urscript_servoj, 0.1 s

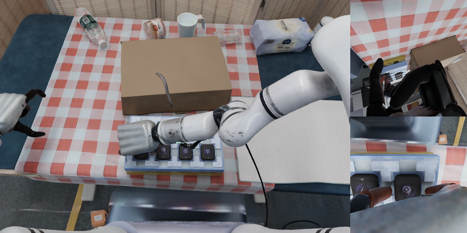R joints 86 -93 10 -92 -70 21 -57, 274 100 80, 0 0 -100, 0 100 0, 47, tips -5 88 130, -13 126 157, -17 76 90, -33 82 79, -47 83 64. L joints -12 -69 -2 -90 81 74 6, 353 380 132, 31 -66 -68, 94 9 34, 98, tips 32 70 140, 41 157 143, 33 86 79, 49 84 69, 60 88 52. Camera 13 15 723, 50 -2 -87, 0 -100 2
servoj([1.4925, -1.6228, 0.1684, -1.6058, -1.2155, 0.3625, -0.9924]) # right
rq_move(136) # right
set_thumb([-0.005, 0.088, 0.130]) # right
set_index([-0.013, 0.126, 0.157]) # right
set_middle([-0.017, 0.076, 0.090]) # right
set_ring([-0.033, 0.082, 0.079]) # right
set_little([-0.047, 0.083, 0.064]) # right
servoj([-0.2039, -1.2098, -0.0346, -1.5724, 1.4082, 1.2930, 0.1096]) # left
rq_move(0) # left
set_thumb([0.032, 0.070, 0.140]) # left
set_index([0.041, 0.157, 0.143]) # left
set_middle([0.033, 0.086, 0.079]) # left
set_ring([0.049, 0.084, 0.069]) # left
set_little([0.060, 0.088, 0.052]) # left

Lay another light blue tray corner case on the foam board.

servoj([1.4798, -1.6435, 0.1636, -1.5863, -1.2322, 0.3655, -0.9873]) # right
rq_move(130) # right
